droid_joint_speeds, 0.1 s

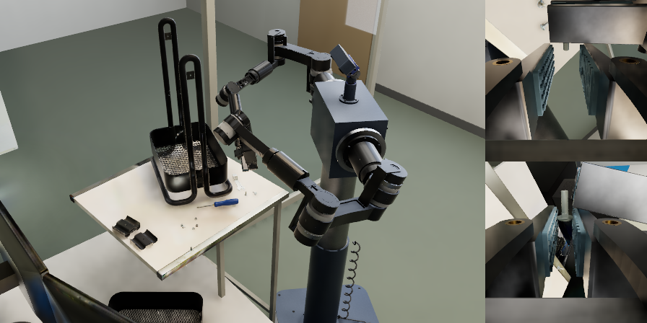R joints -3 40 -99 140 51 -155, 366 15 167, -6 86 -50, -4 50 87, 11. L joints -20 61 -80 49 -83 125, 341 28 184, -17 -50 -85, 6 -87 50, 20. Camera 539 1559 1251, -9 -82 -56, -99 10 0

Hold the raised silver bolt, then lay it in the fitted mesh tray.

[0.00, 0.00, 0.00, 0.00, 0.00, 0.00, 1.00, -0.02, -0.06, -0.05, -0.03, 0.04, -1.92, 0.74]
